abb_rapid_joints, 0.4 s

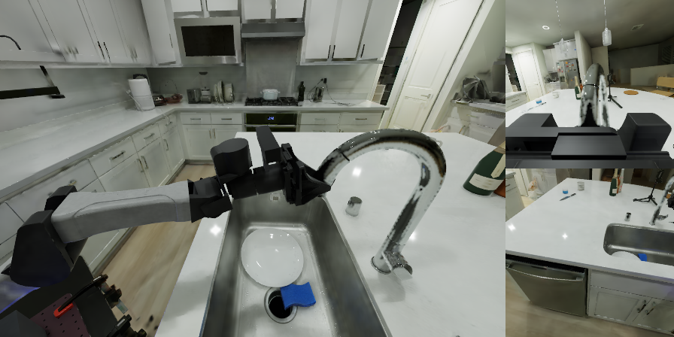R joints -33 150 144 16 13 4, 603 -437 267, 68 -72 16, -71 -70 -11, 39. Camera 248 -511 495, 70 52 -50, 59 -81 -1
MoveAbsJ [-33.2,150.5,143.7,16.1,13.1,4.3], vmax, fine, tool0;
g_MoveTo 39.3;

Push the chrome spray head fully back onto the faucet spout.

MoveAbsJ [-33.6,151.2,145.0,16.4,11.5,3.7], vmax, fine, tool0;
g_MoveTo 0.0;
